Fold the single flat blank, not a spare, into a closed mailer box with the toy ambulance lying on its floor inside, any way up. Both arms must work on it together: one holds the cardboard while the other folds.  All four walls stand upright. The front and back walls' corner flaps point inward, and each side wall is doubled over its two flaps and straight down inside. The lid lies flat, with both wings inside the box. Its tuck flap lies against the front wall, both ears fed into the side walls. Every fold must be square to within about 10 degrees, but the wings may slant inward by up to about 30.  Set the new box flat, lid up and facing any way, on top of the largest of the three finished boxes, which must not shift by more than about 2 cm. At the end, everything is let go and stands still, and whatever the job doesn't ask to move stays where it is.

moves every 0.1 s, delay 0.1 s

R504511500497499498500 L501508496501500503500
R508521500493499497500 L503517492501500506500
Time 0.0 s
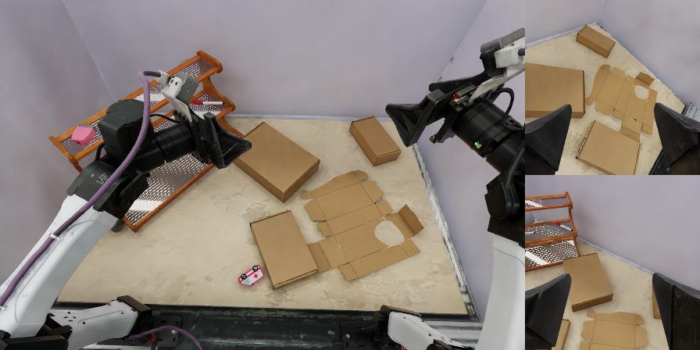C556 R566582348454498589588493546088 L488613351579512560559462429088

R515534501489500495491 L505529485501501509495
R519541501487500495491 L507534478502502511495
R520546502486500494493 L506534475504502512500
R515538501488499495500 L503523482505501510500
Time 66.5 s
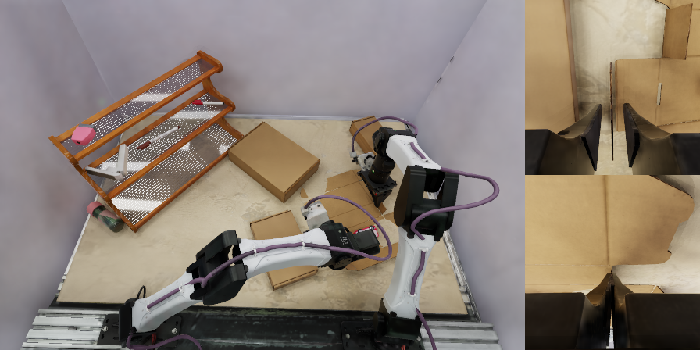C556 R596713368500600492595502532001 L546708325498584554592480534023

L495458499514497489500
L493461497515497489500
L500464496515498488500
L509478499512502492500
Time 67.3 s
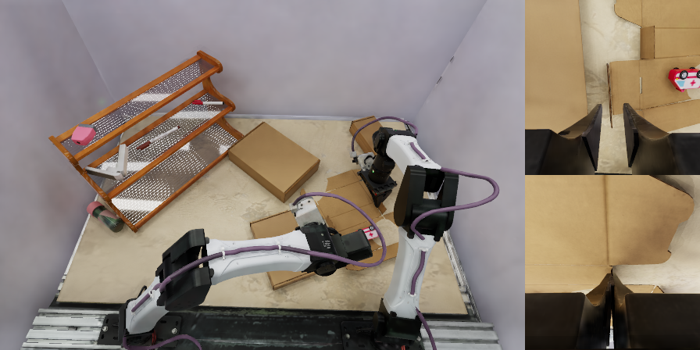C556 R596713368501600492595502532001 L541693325507576565590468528020

L506498528508525511500
L506495530507526511494
L508495527507527511500
L510496524506528511495
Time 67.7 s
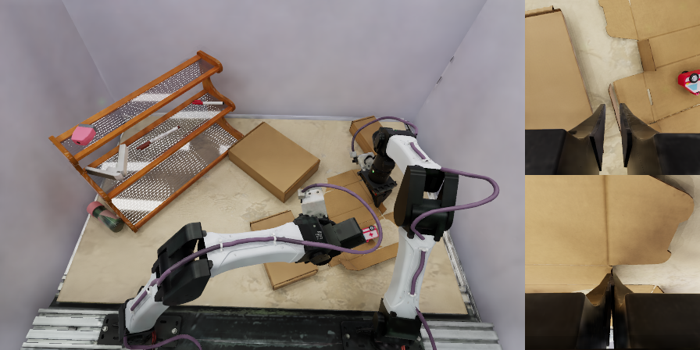C556 R596713368501600492595502532001 L539693332511573568597478507013

L511498523505529511500
L511499523504530511500
L511498523504530510500
L514497524505530508492
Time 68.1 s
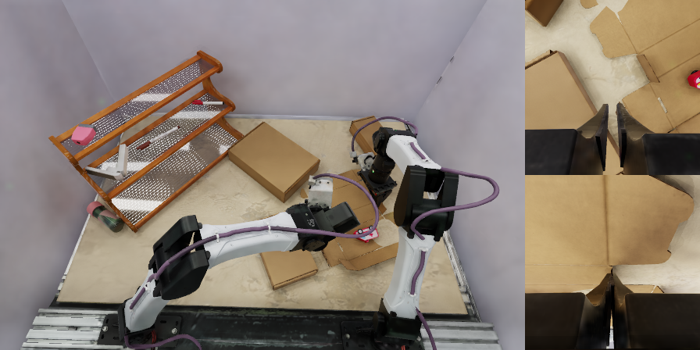C556 R596713368501600492595502532001 L539692340518572567598491483009

L516497524505530507492
L522500529505532503500
L526504535505532499500
L529510540505533496500
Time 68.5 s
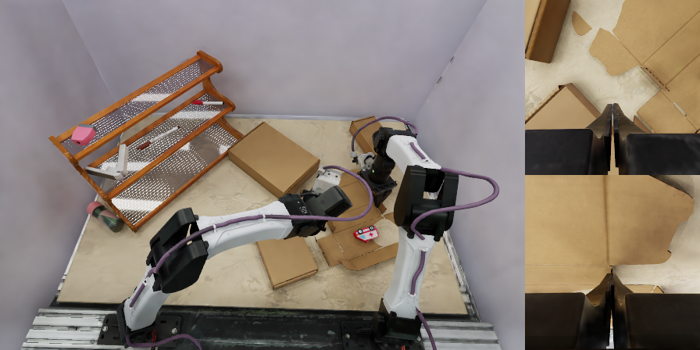C556 R596713368501600492595502532000 L539692348527572564592501460000

L531518543505533495500
L532527542504534496500
L533535541503534497500
L531528528502527497500
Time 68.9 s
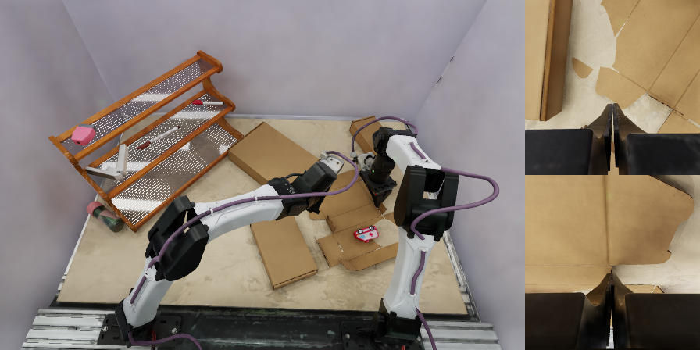C556 R596713368501600492595502532000 L542694361543570557579501439000

L534521525503522495500
L535514521504518494500
L536511520504515493500
L534519514503511494500
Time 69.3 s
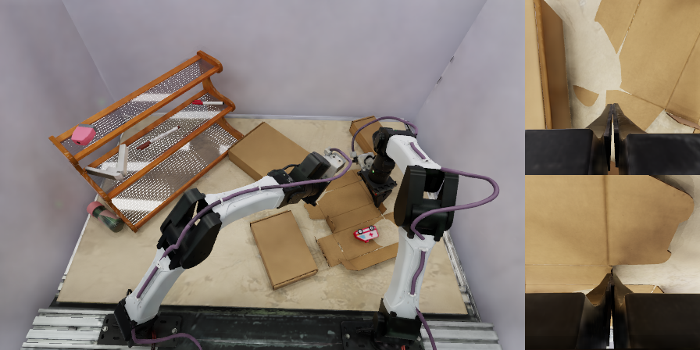C556 R596713368501600492595502532000 L545699369551570550568502427000

L527524512501507495500
L526523511501505495500
L525519510501504495500
L523517509502504495500
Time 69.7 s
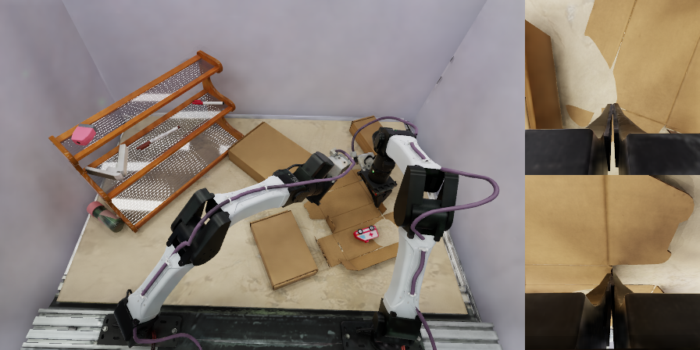C556 R596713368501600492595502532000 L549703371553570548565502424000

L521515507502504495500
L520516506502504495500
L521518505502504495500
L520517505502504495500
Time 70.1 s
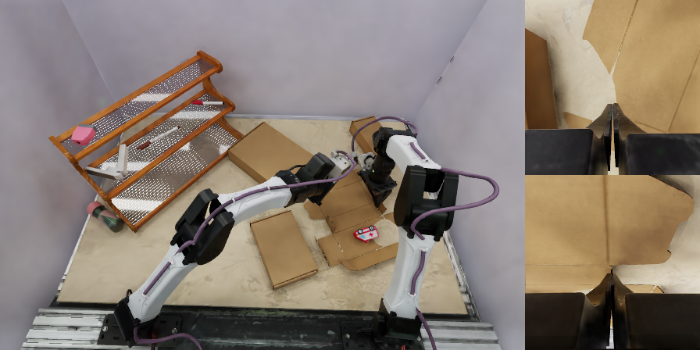C556 R596713368501600492595502532000 L551705372554569548565502424000

L520516505501504495500
L519513504501504495500
L519510504502504495500
L517510503501504495500
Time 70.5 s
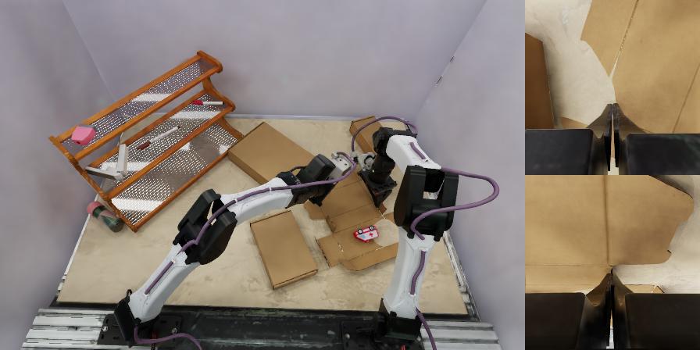C556 R596713368501600492595502532000 L551707373554569548565502424000

L517510503501504495500
L517510502501504495500
L517510503501504495500
L515510502501503496500
L511506501501503497500
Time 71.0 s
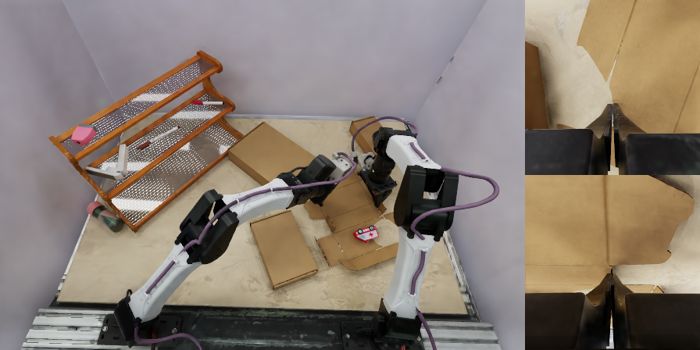C556 R596713368501600492595502532000 L553708373555568548564501424000

L507500500
L504496500
L502498500
hold
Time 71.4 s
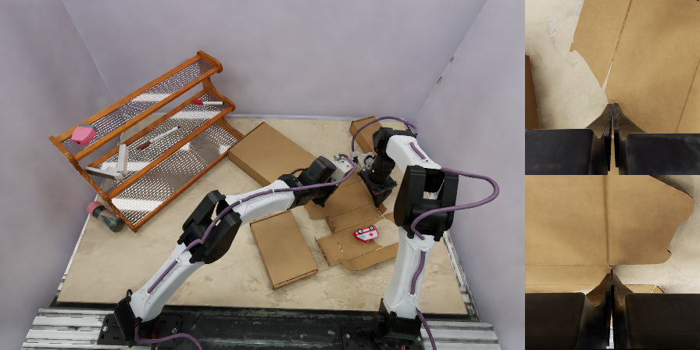C556 R596713368501600492595502532000 L555710374558567547563500422000

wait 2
L498501500
L498502500
L498502499
L499501499
L499502499
L498501500
R500499503505500502500 L499502499
R499499506509499503500 L499502499
R499496506516499506500 L500502498
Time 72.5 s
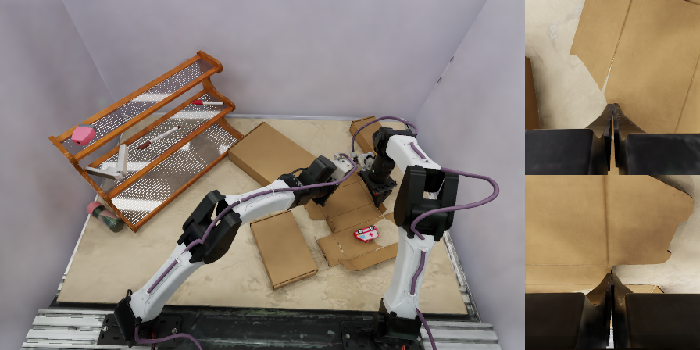C556 R596713368501600492595502532000 L556710374559566547562500422000

R500493506521499508500 L500503497
R499491505525499511500 L500503496
R501489507527499513500 L500504495
R501488507528499513500 L501504494
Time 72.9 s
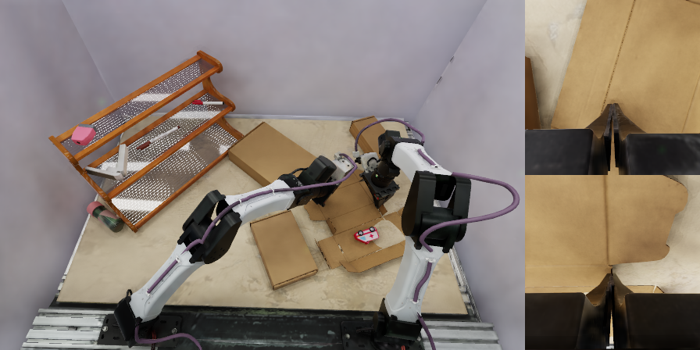C556 R596712366496600507594501533000 L556710374559566547562500422000

R501487507528499512500 L502505492
R500489509523498509500 L501505492
R500490508520498508500 L501505493
R499491508518498507500 L500505493
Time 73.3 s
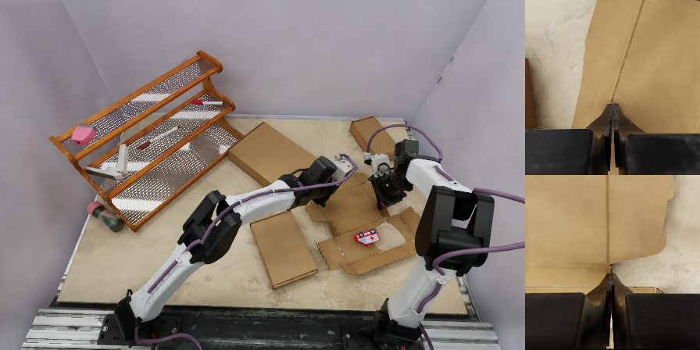C556 R597710364488596526595503532000 L556710373559566547562500422000

R500491506518498507500 L500505494
R500493504515499506500 L500505494
R500494502512499505500 L500503495
R500495503508499503500 L499502496
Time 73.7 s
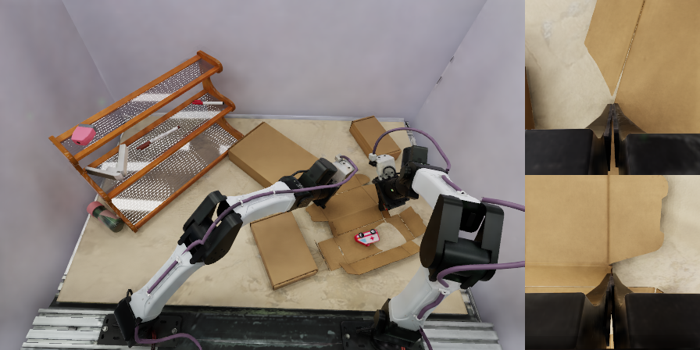C556 R597709363484592536595504532000 L556711373559566547562500422000

R500496503507499502500 L498502496
R500497503505499502500 L498502496
R500497503505499502500 L497502496
R500497503505499502500 L497501496
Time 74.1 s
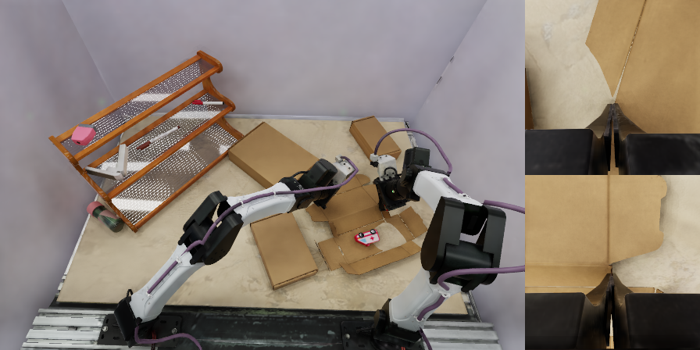C556 R597708363483591538595504532000 L557711373559565548562500422000

R500496503505499502500 L497502496
R500497503505499501500 L498502496
R499497503504500501500 L497502497
R500498503 L497502497
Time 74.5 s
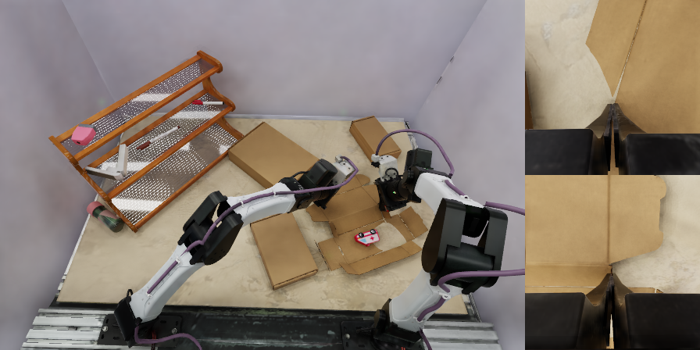C556 R597708363482590540594504533000 L557711373559565548563500422000

R499498503 L497502497
R499498504 L497502497
R499498504 L497502498
R500498503 L498502499
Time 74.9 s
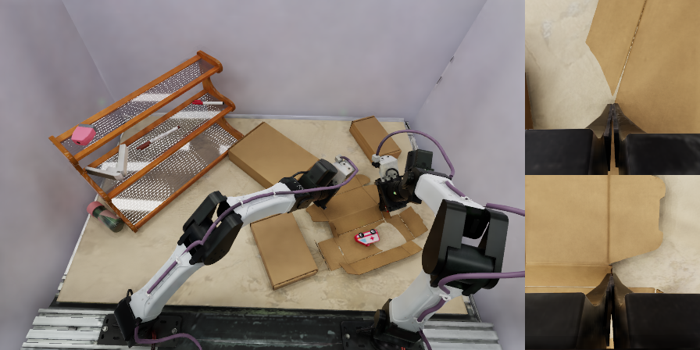C556 R597708363482589541594504533000 L556711372559565547563500422000

R500498503 L499502499
R500498503
R500498503
R500498503
R500498503 L496497498
R500498503 L492492497
R500498503 L482483493
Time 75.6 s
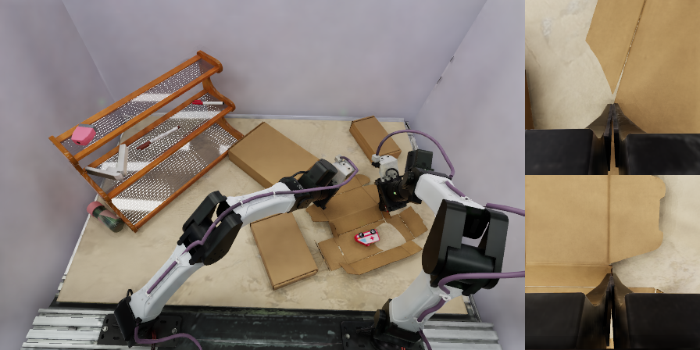C556 R597708363482589541594504533000 L556711372558566547563500422000

R500499502 L476473491
L472464492501498499500
L473455496503497497500
R501500497 L480451495505490494514
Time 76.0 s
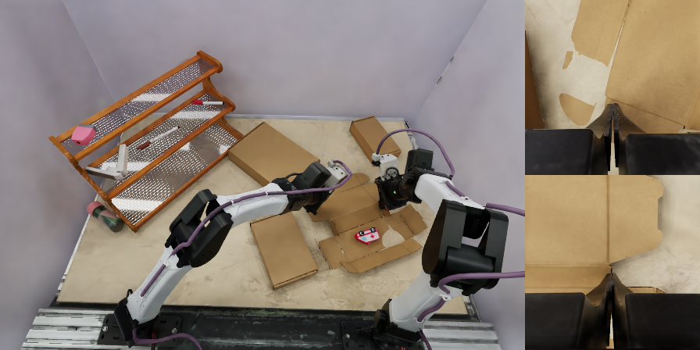C556 R597707365481588543594503533000 L547710366553572544563501422000

R500501496 L486448493507484492508
R500501496 L492451487507476492514
R500501496 L497456481507472493500
R500501496 L500461475506470494514
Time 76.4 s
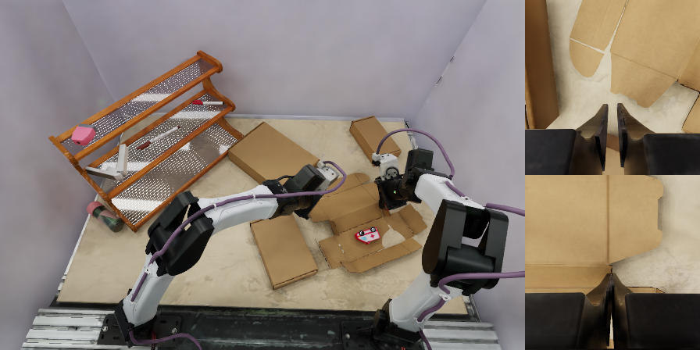C556 R597707365482588544594503533000 L538703359546576546570501428009

R500501496 L498465474506469495509
R500501497 L497468479505467493511
R500501497 L497469484505467490506
R501500498 L502473490505467486500
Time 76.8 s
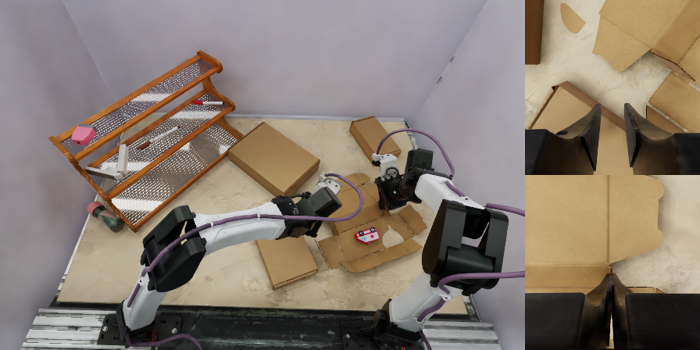C556 R597708364481588543594504533000 L536698342531578555585504448026

L507474495505467482500
L511475497505468479500
L514476498505468477500
L516477498505468477500
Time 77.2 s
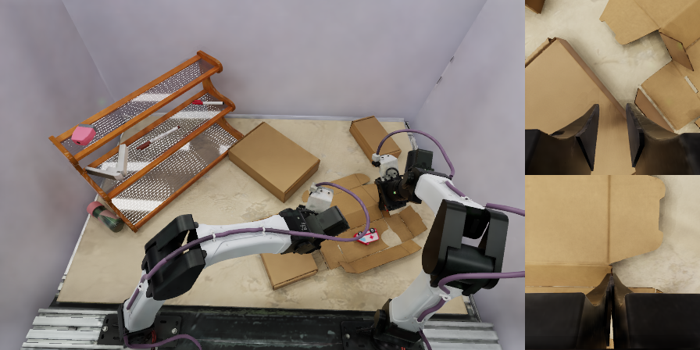C556 R597708364481589542594504533000 L534699334519578560596499471028

L517478497505469477500
L517479497505469477500
L517482496504469477500
L515484503505476482500
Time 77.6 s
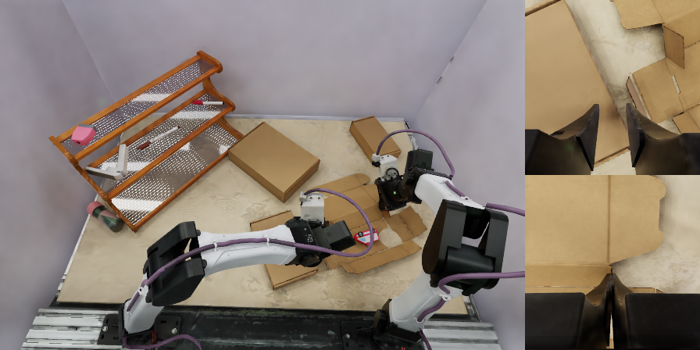C556 R597708364481589542594504533000 L535698327513577562599487497028

L515487504505478483500
L515490505505480485500
L515493504505480486500
L516494507505485488500
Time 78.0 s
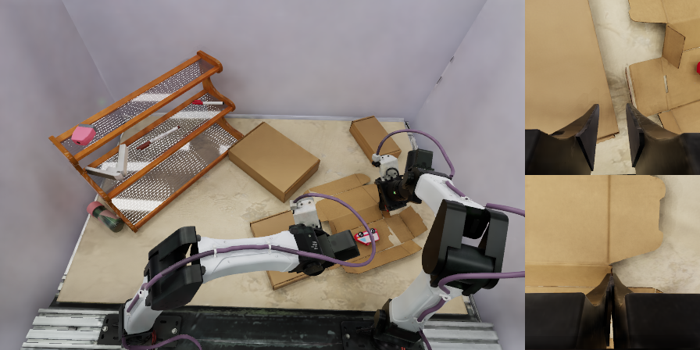C556 R597708364482589542594504532000 L535696323509577563596477515028

L516496508505487490500
L515496509505488490500
L516496508506488490500
L516496506506489490500
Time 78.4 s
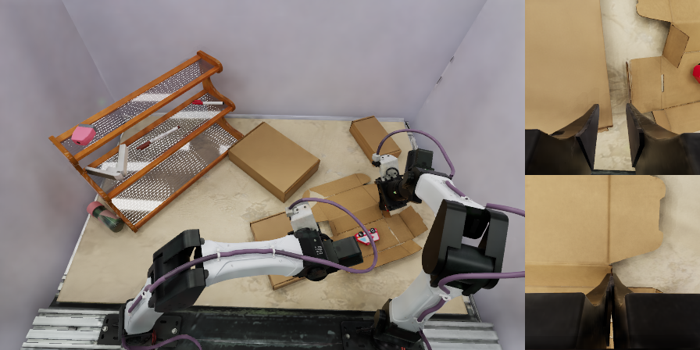C556 R597708364482589542595504532000 L536696321506578562593473525028

L516496508506491492500
L517495510506494493500
L517494513506495493500
L516494514507497494500
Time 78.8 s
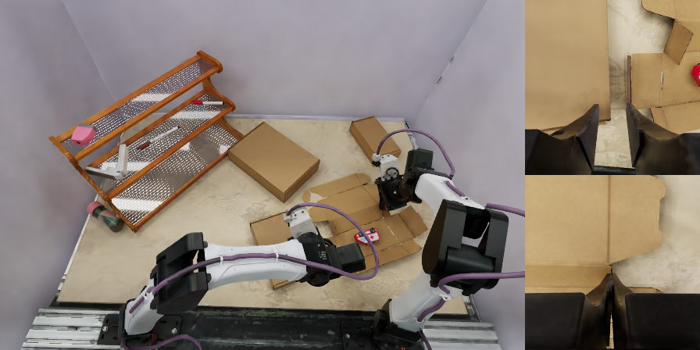C556 R597708364482589542595504532000 L536697319504578562590470532028

L516494513507497494500
L516494514507498495500
L516495514507498495500
L515495514507498495500
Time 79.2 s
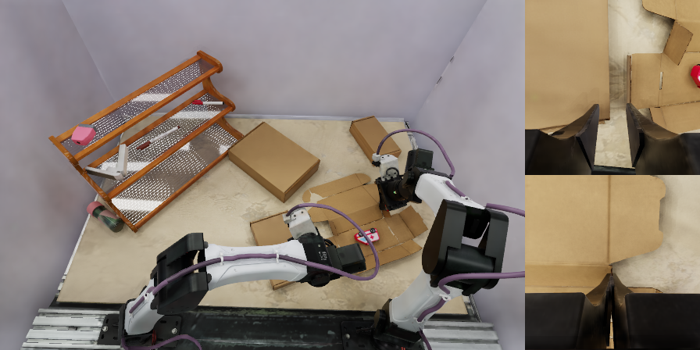C556 R597708364482589542595504532000 L536697318504578562590470533028

L515495514507498495500
L514495513506498495500
L512495510504499495500
L508496507503499496500
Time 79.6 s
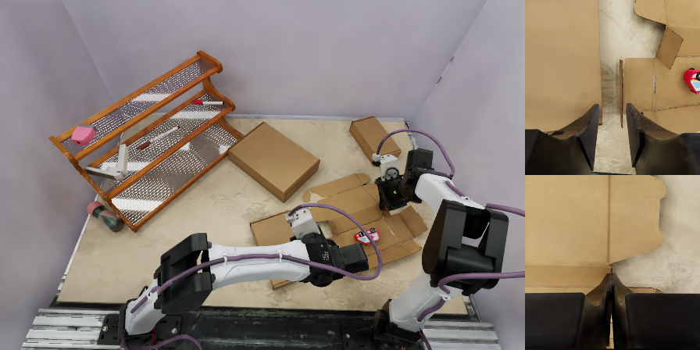C556 R597708364482589542595504532000 L539696320505576565589467532028

L504497504
L501499502
hold
hold
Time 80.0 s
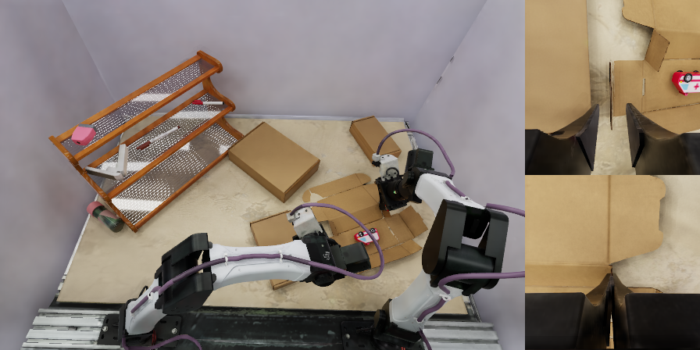C556 R597708364482589542595504532000 L541695322507574567587463532028

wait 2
L499501499
L499500499
hold
L499500498
hold
L500503500
L502505501
L504511502
L507518503499501500500
L508522504
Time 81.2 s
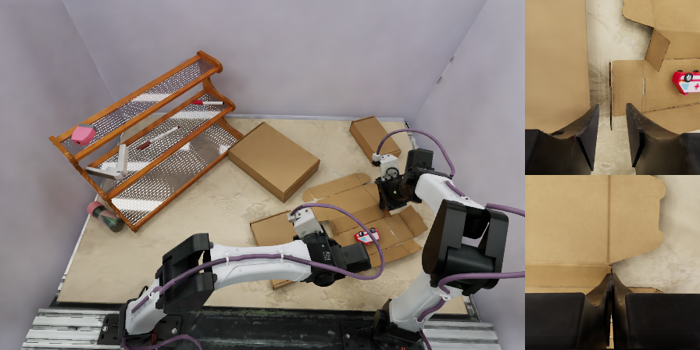C556 R597707364482589542595504532000 L541696322507574567587463532028

L509524505
L508525505
L506526506
L503524505
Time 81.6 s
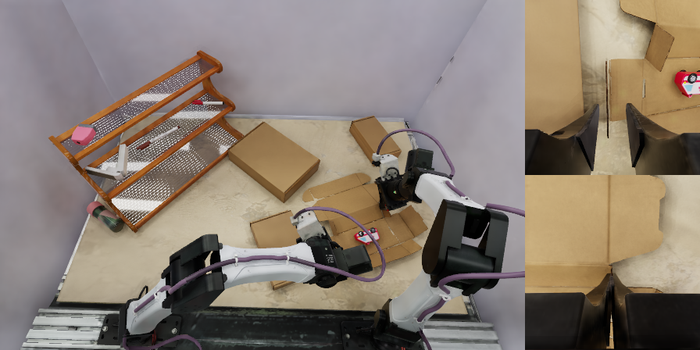C556 R597707364482589542595504532000 L544701322508573567587462532028

L500520504
L498515502
L497511502
L496511501498501502482
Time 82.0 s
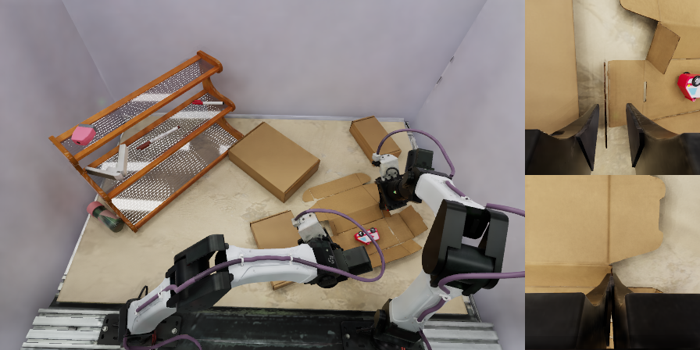C556 R597707364482589542595504532000 L545704323508573568586461532028

L495511501498501503482
L496510501498501503486
L498507500
L499504498
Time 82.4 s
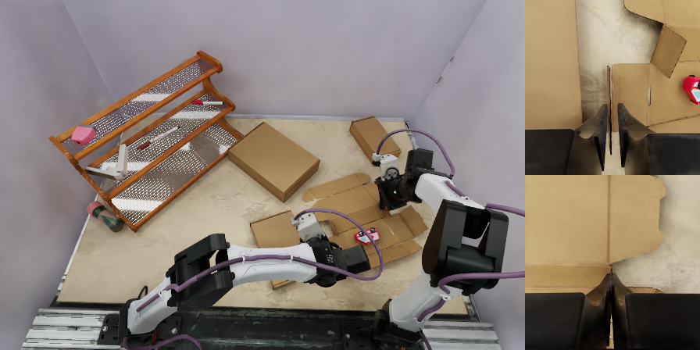C556 R597707364482589542595504532000 L544706324507574567587463532010

L500501498
hold
L501499499500500499491
L501498499500499499491
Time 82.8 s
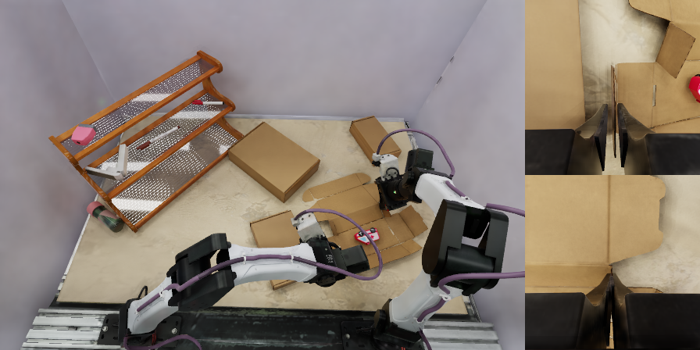C556 R597707364482589542595504532000 L544707324507575566588464532010

L501498500
L501498500
R499499502502499501500 L501500500
R499498503504499501500 L501501500
R499495503511499504500
R500492503517498506500 L500501499
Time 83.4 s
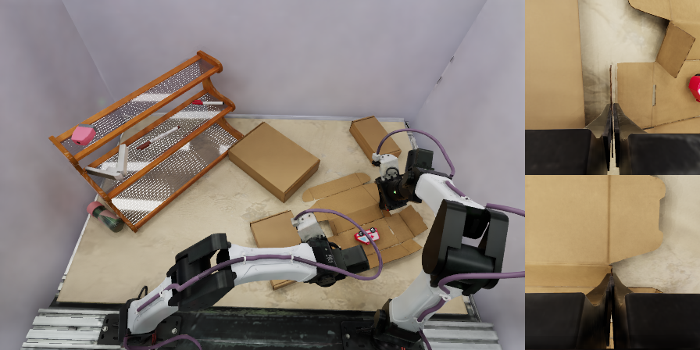C556 R597707364481588543594504533001 L544707324507575566588464532001

R501489499523499508500
R502487498525499509500
R502487496526499509500
R501488497525498509500
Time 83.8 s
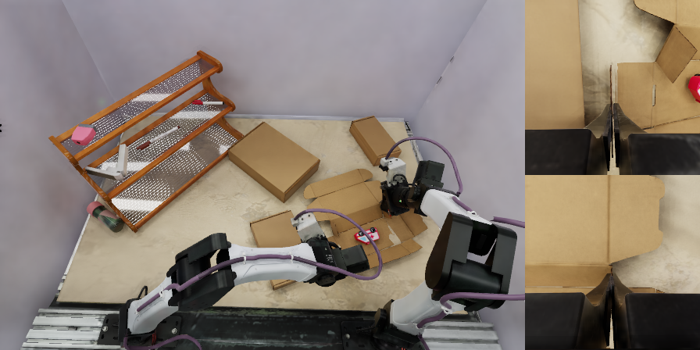C556 R598706363476578558594504533001 L544707324507575566587464532001

R500490499520498507500
R499492499516499505500
R500493498514499505500
R500494495513500505500
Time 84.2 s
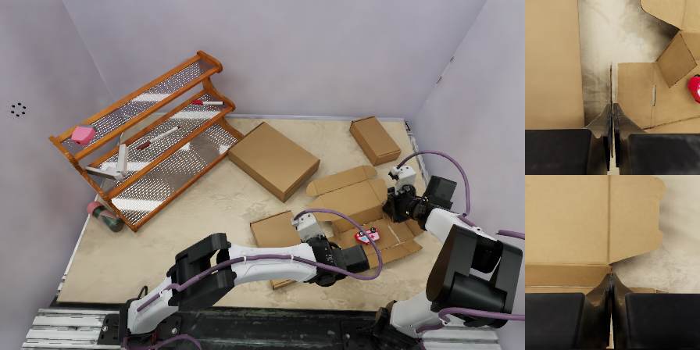C556 R599704361471565570594504535001 L544707324507575566587463532001

R500496494510500504500
R500499494506501503500
R500501495503501502500
R500501495
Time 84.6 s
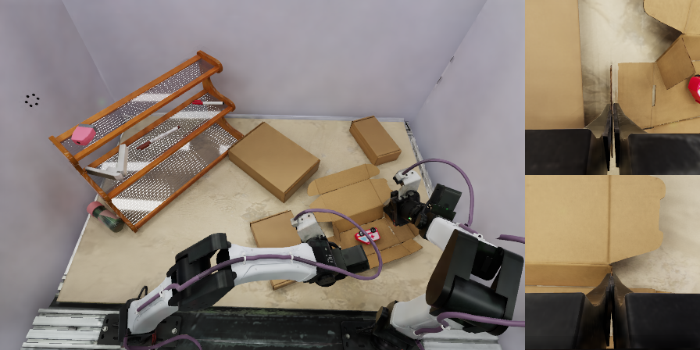C556 R599703360469558576593504535000 L544708324507575566587463533001

R500501495
R500501495
R499501496
R499501496
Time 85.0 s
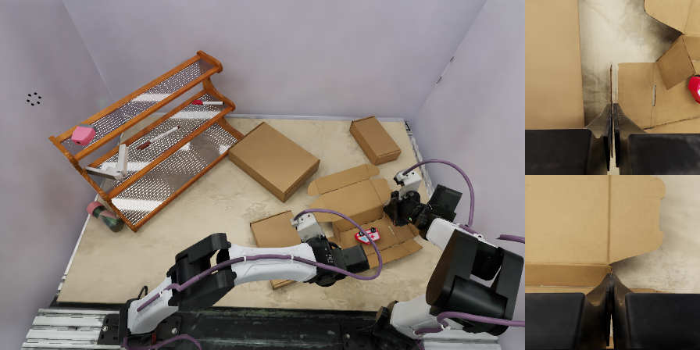C556 R599703360469557576593504536000 L544708324507575566587463533001

R499502496
R500502496
R499502496
R499503497
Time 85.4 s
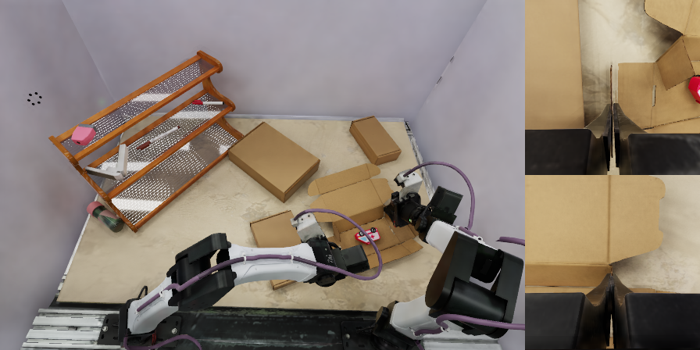C556 R599703360469556577594503535000 L544708324507575566587463532001

R499503497
R499503498
R499503498
R499503498
R499503498
R499502498
R499502498
R499503498498501501514
R499502498498501501508
R499504497497501500512
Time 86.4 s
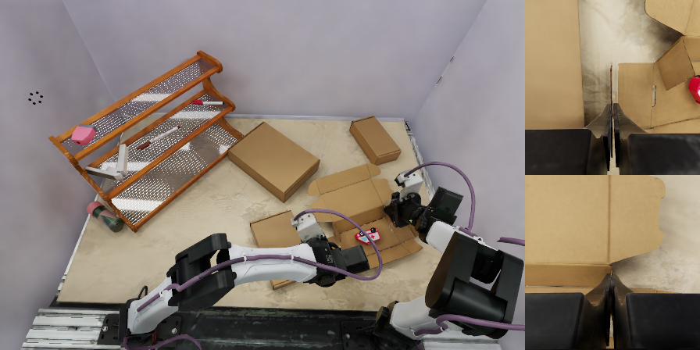C556 R599703359469556577594504534005 L544708324507575566587463532001

R500504497
R502504497493501496505
R503505496488501494500
R504504497482501491500
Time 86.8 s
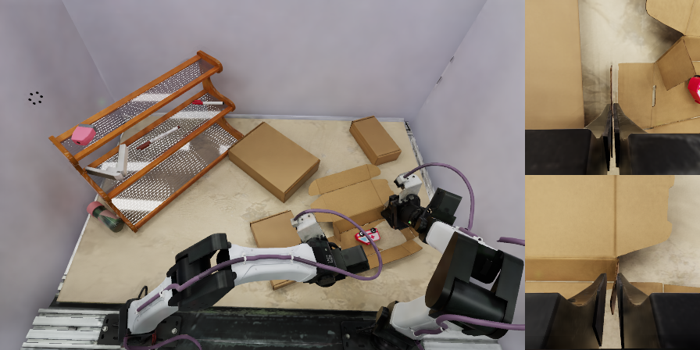C556 R598705357469560574594508533013 L544708324507575566587463532001

R505499501479499488500
R506499502477499486500
R507504499474499486500
R507508495472499486500
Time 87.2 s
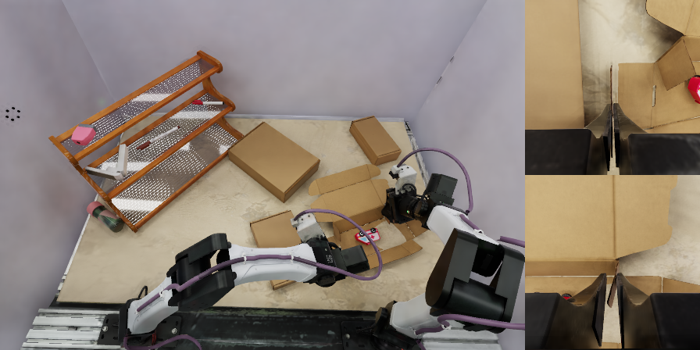C556 R598704358474574562595508531013 L544708324507575566587463532001

R507508494471499486500
R507506495472498485500
R507504496473498485500
R506503498478498487500
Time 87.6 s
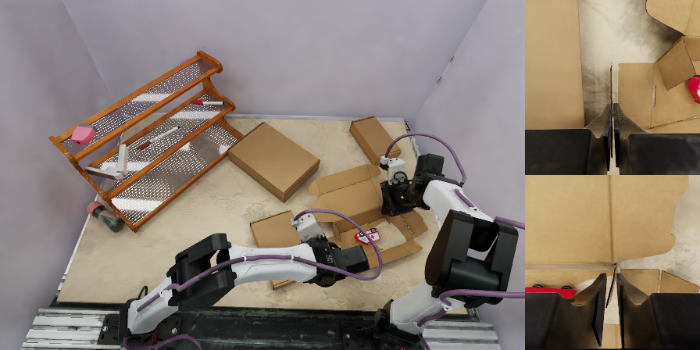C556 R599705359481589541595507530013 L544708324507575566587463532001

R506502499482498489500
R505501499489498492500
R504500502494498494500
R503500503497499496486
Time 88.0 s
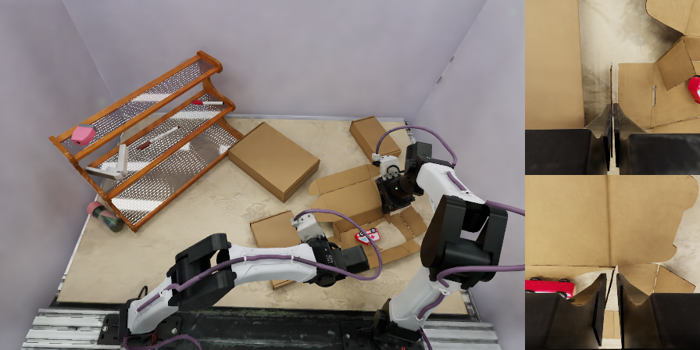C556 R599705359486596526595505530013 L544708324507575566587463532001

R503499506499498497486
R503499508500498497492
R500500507
R500500508503498499500
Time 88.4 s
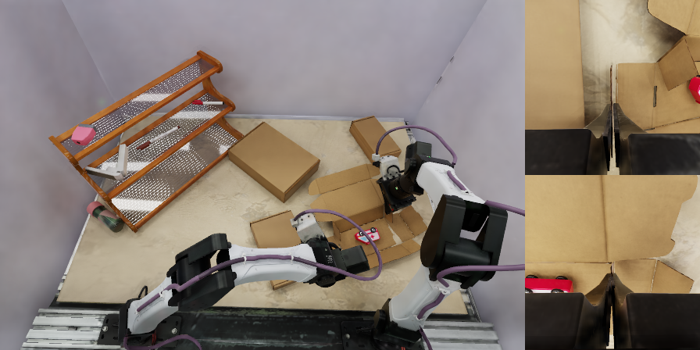C556 R600705358488596525595504530001 L544708324507574567587463532001

R500499510505497500500
R500497509513497503499
R501495508520497505499
R501494506526496508499
